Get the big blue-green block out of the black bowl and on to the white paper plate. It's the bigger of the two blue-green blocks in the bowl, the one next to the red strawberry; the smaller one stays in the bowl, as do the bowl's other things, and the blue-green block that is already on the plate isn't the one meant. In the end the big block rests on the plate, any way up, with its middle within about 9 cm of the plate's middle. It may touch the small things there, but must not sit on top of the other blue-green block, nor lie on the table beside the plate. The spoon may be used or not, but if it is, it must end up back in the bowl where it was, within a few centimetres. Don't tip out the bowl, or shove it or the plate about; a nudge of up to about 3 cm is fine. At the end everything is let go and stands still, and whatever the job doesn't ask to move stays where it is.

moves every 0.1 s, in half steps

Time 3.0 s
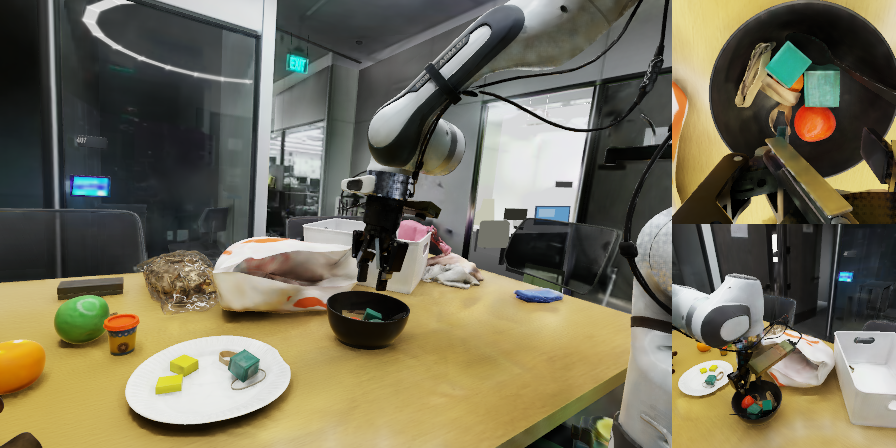C509 R522556415491599494555500416058e597434339

R499502509505494503500
R499502509505496503500
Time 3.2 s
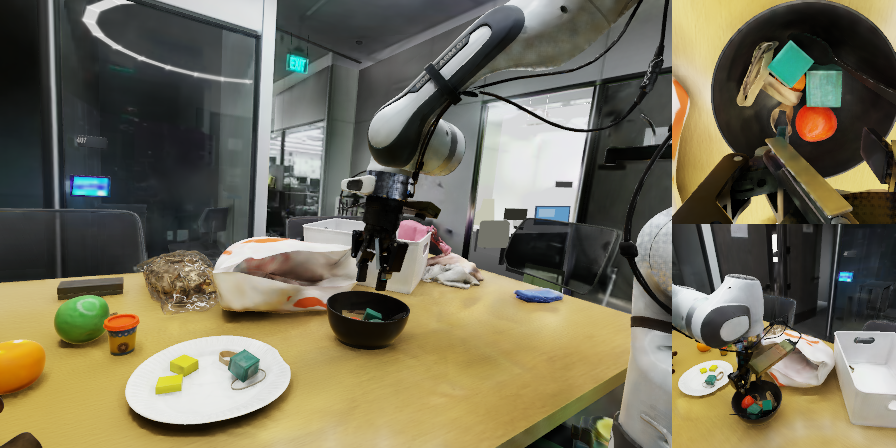C509 R522556415490599495556501417058e597434339

R501500508
R501500504
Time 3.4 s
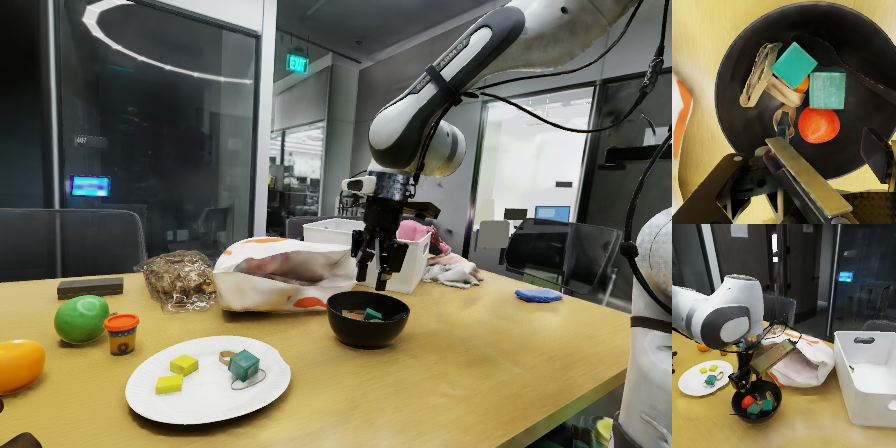C509 R522556416490599496556502417058e597435339

hold
hold
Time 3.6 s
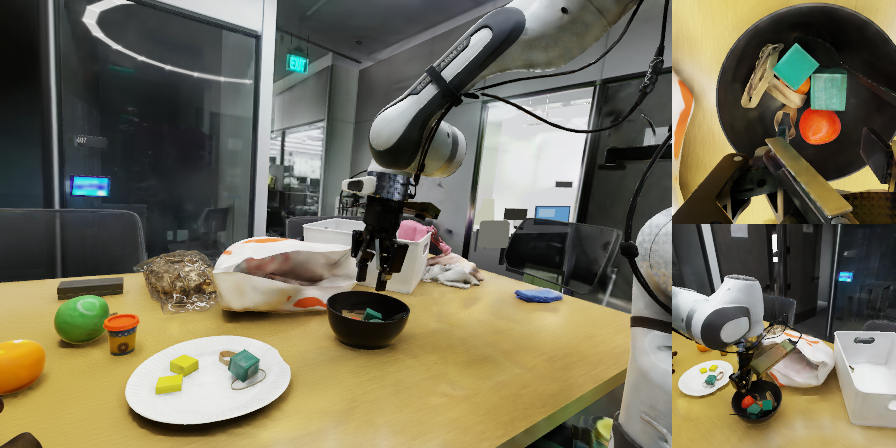C509 R522556416490599496557502418058e597435339

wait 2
R501518497498498494500
R503540495494496489500
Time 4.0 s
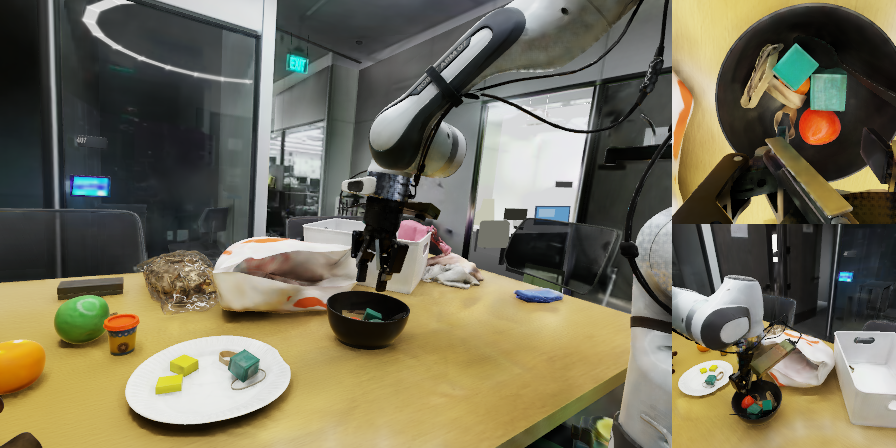C509 R523557416490599496557502418058e597435339

R504562492493496483500
R504578492491494480500
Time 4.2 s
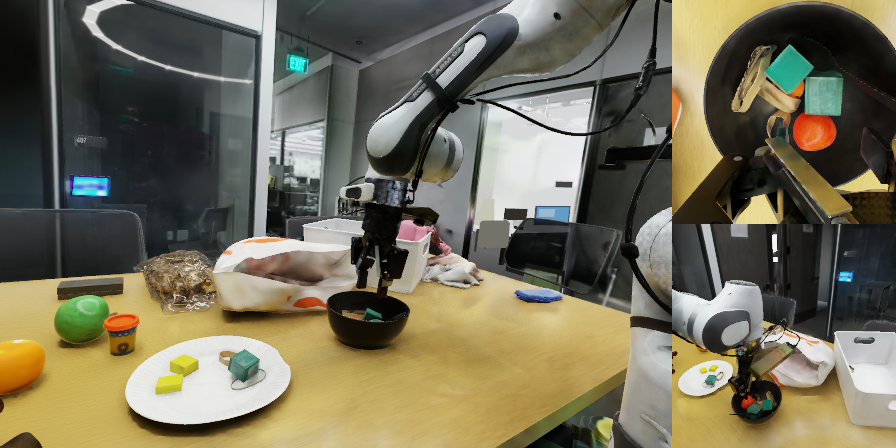C509 R523561415494600494558499419058e594435341

R503576497491494480500
R499568503493494483500
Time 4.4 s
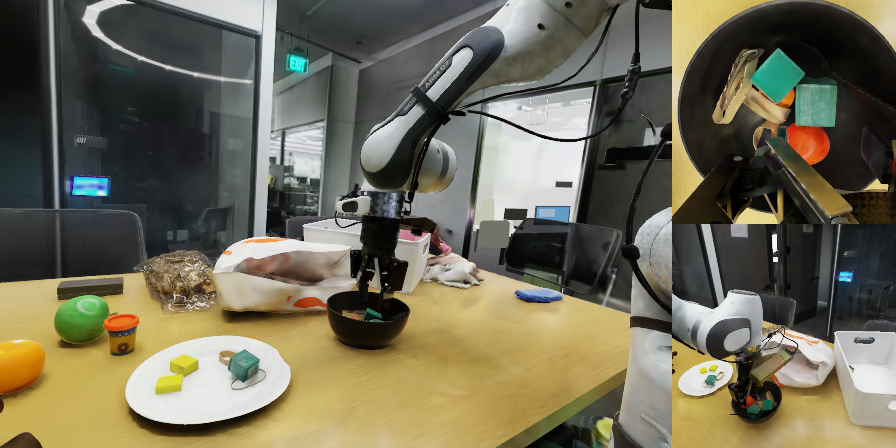C509 R524567413498600492559494420058e590435343

R494548508496496487500
R493530511497498490500
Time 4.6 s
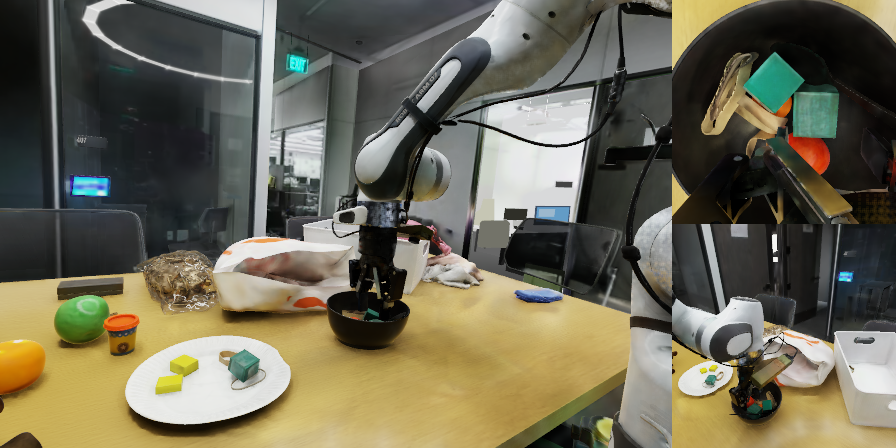C509 R525571413502600491560491420058e587436345

R491518511498500492500
R491512511498500494500
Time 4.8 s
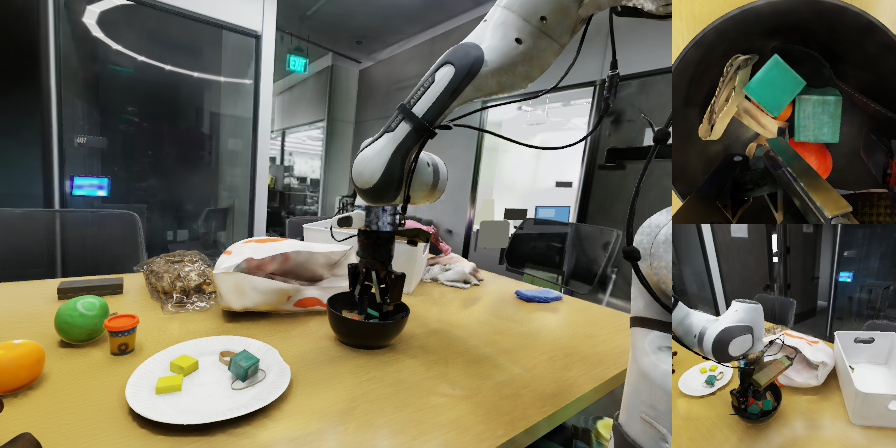C509 R525572413503599490560490421058e585436346

R492512509
R492514507498500494500
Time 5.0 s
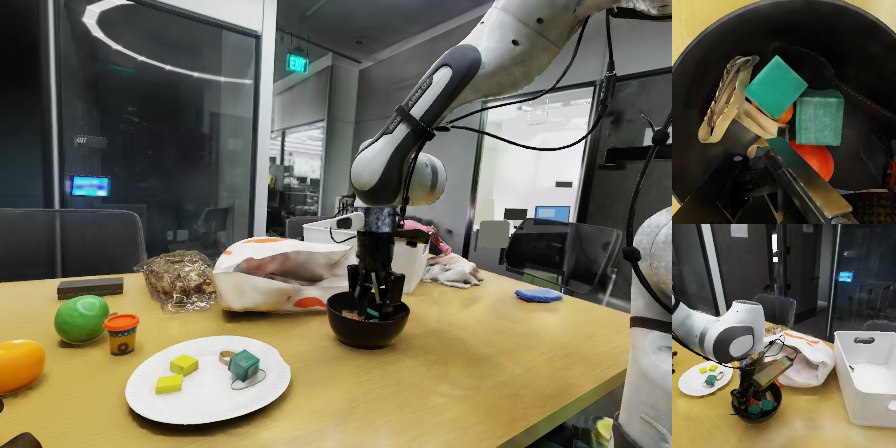C509 R525573413504599490560490421058e584436347

R492514507498500494500
R492516507498500494500
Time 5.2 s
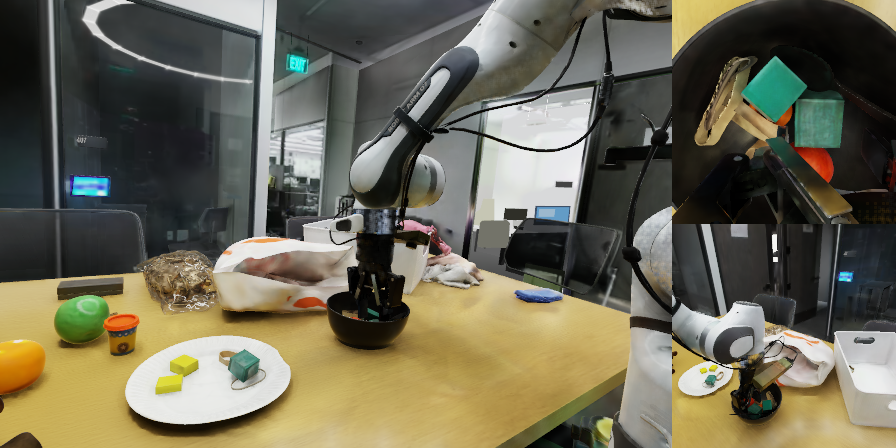C509 R525574413504599490560489421058e583437347

R492516507498500494500
R492516507498500494500
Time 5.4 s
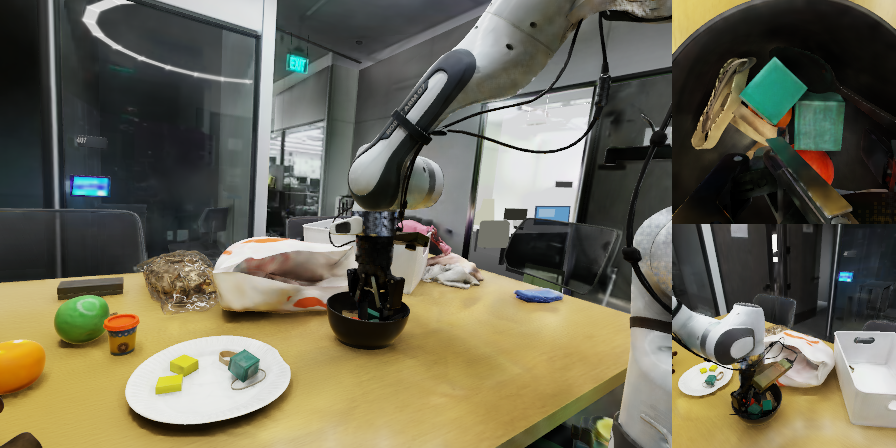C509 R525575413505599489560488421058e583437347

R490516508498500494500
R490516508498500494500
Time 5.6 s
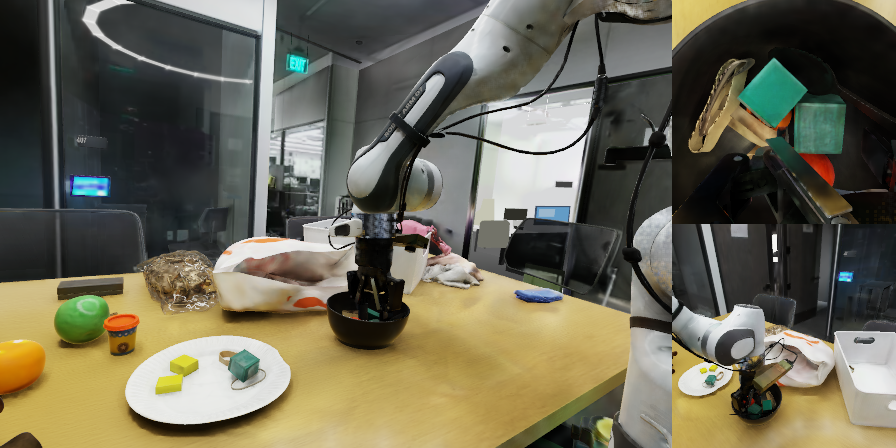C509 R525576412506599489560487421058e582437348

R490516508498500494500
R490518508498500494500
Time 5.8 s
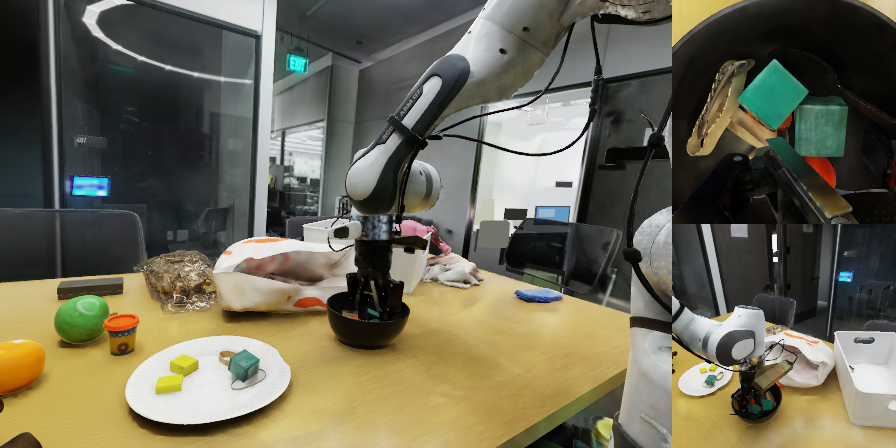C509 R526577412507599489560487421058e581438348

R490512508498500494460
R490508508499502496460
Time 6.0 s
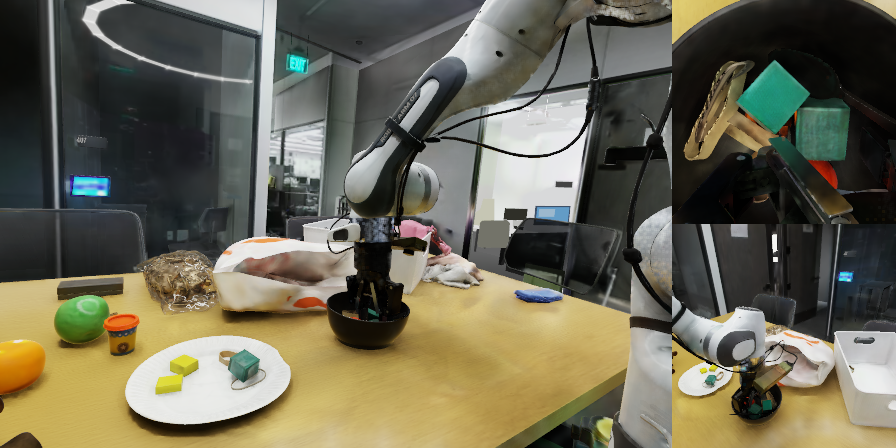C509 R526578413508599488560486421050e580438349

R490504508499502496460
R489502506499502498460
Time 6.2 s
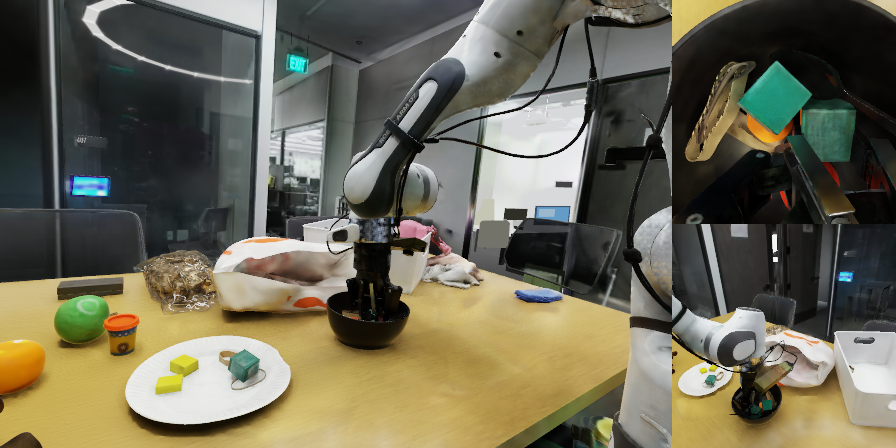C509 R526578413508599488560486421036e579438349

R489500506499502498464
R489500506499502498465
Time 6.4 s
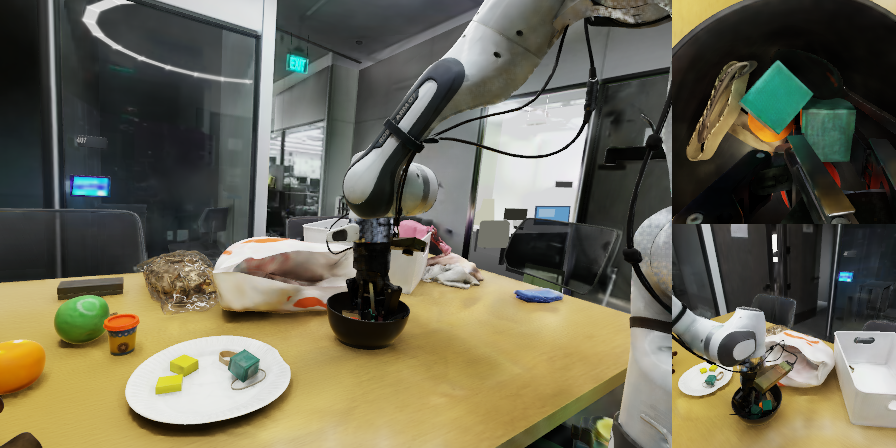C509 R525578413508599489560486421035e579438349

R492492501499502498465
R498482492
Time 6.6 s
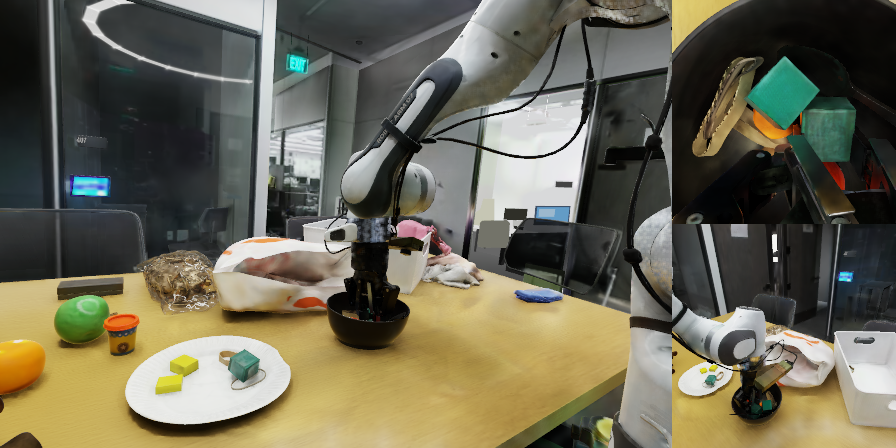C509 R524578413508599489561486422035e579438349

R501466489
R502448487
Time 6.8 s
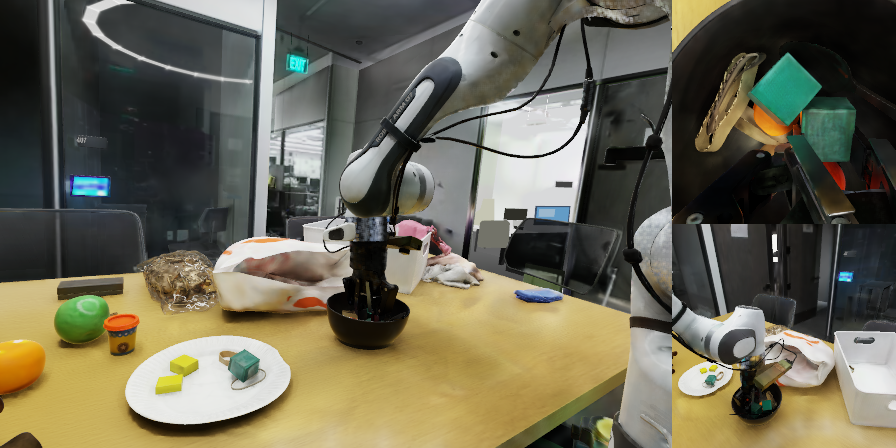C509 R524577413509599489561486422035e579438349

R501422491497502499490
R500400494497500499490
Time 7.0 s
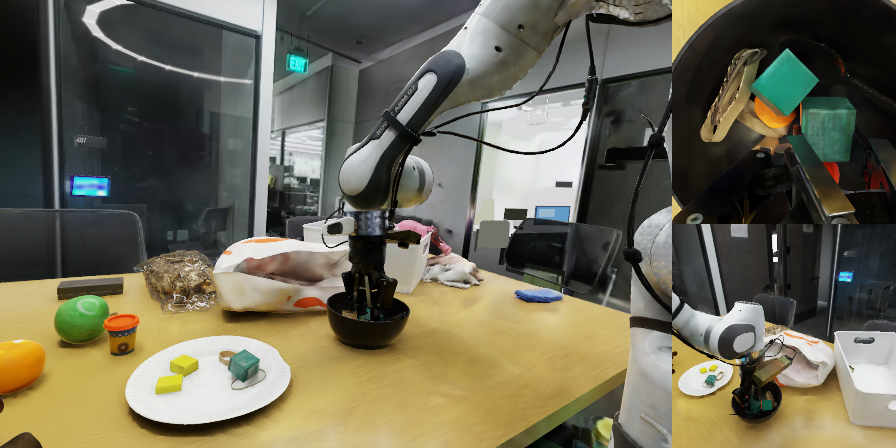C509 R523573413509599489561486422035e581437348

R494382494498490501490
R488374489499480503490
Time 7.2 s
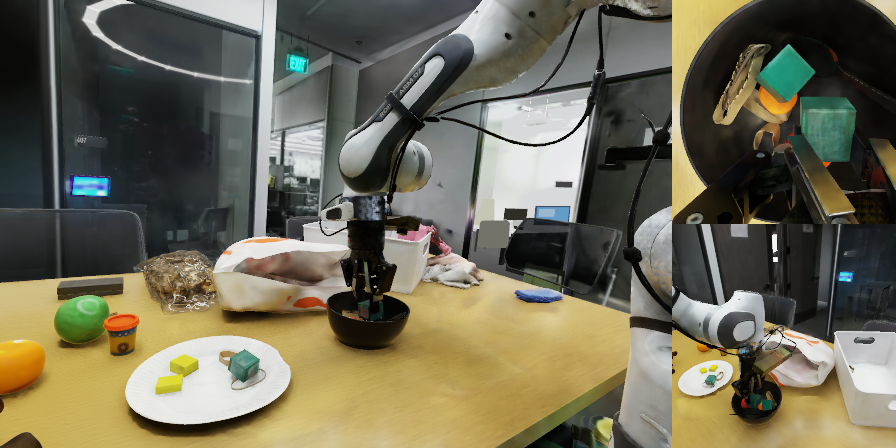C509 R522566414509599489563486423035e584436346

R475386474499474504490
R464402461500470506490
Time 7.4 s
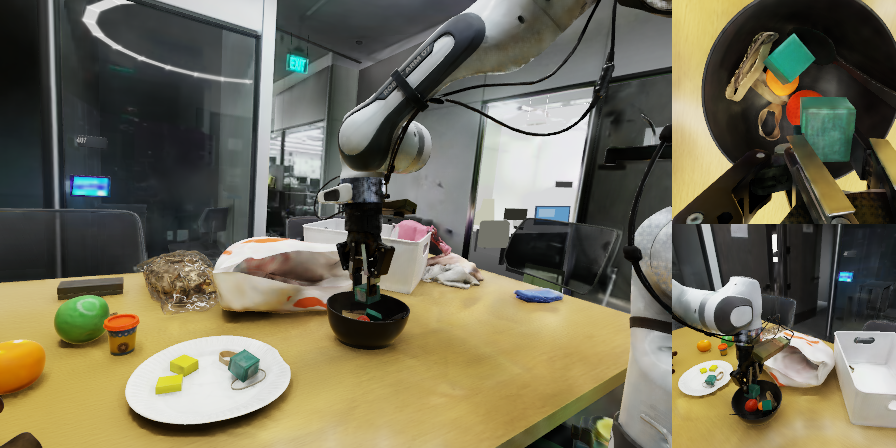C509 R520559414508599490566487426035e587436344

R476436464499476503490
R491462471498484501490
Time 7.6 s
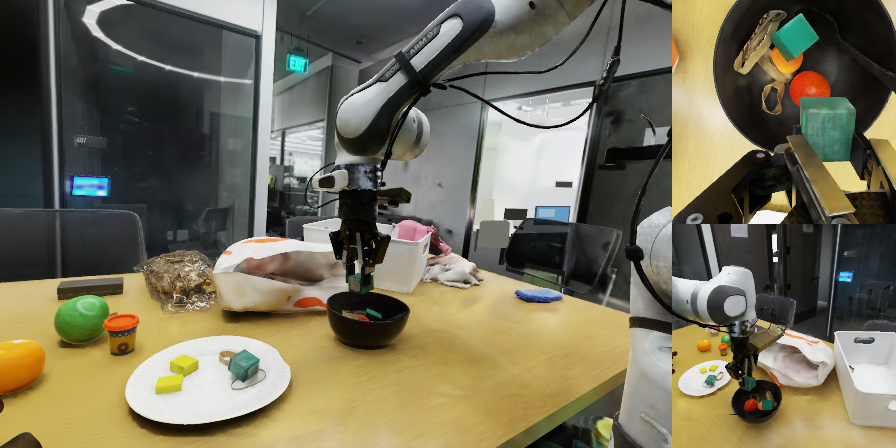C509 R516553411507599491571489431035e589435342

R505482482497492499490
R513490489497494499490
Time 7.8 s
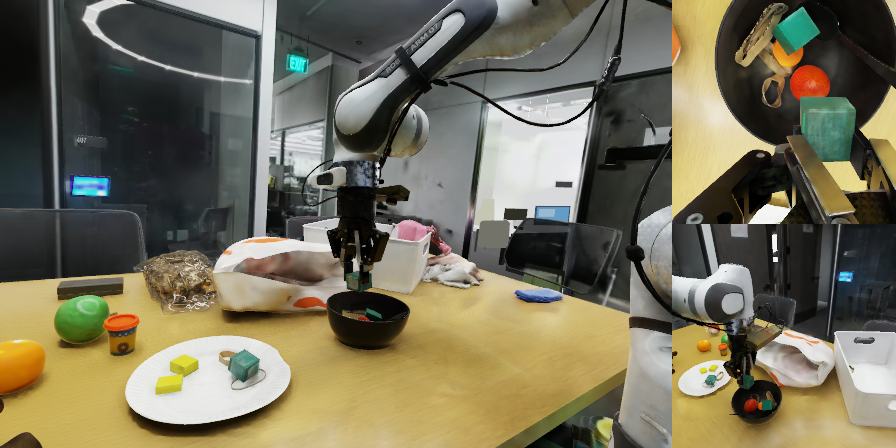C509 R515552410507599492572489432035e590435341

R514492491
R514492491
